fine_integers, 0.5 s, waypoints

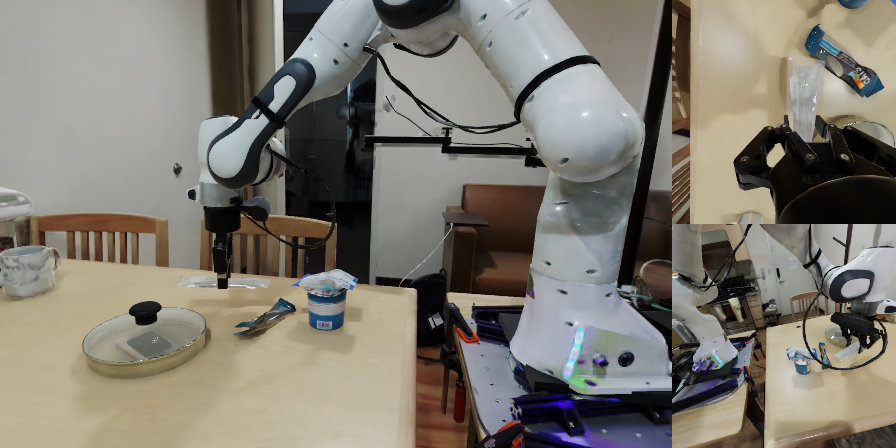R 628 -181 72, 1 2 -100, -30 95 1, 50. Camera 257 614 399, 15 -96 -23, -99 -16 2
62753,-18067,7170,-4718,30934,239,5017

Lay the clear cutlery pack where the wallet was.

63639,-18982,2756,-4982,31027,-63,1001
